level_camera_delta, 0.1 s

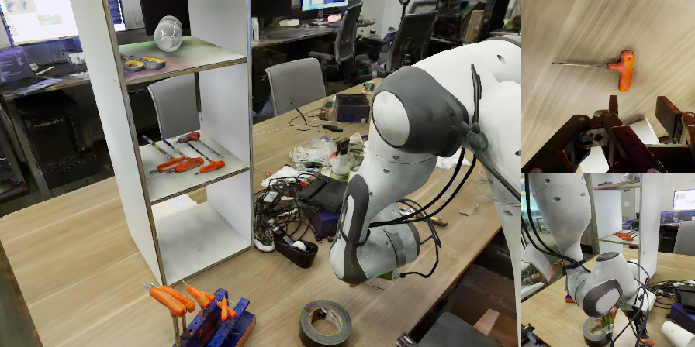R 267 757 724, 9 95 31, -95 0 30, 37. Camera 836, 0 53 85, 100 0 0

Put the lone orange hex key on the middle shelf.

R501509502500500500501
